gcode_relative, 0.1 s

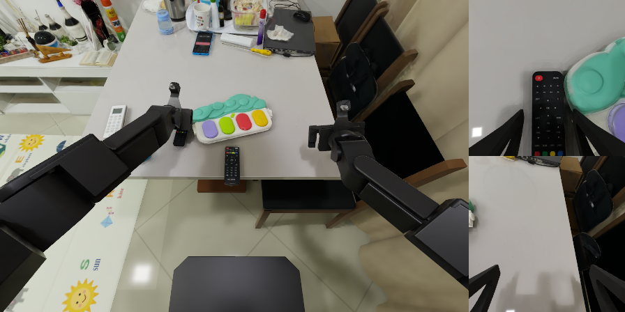R 613 -271 104, 84 -10 -53, -1 -99 16, 99. L 693 201 40, 60 -6 -80, -9 -100 1, 54. Base. Camera 219 25 611, 50 -1 -87, 0 -100 1

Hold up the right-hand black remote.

T2 G91 G1 X0.0 Y0.1 Z-3.2 A0.0 B0.0 C0.0 S53.8
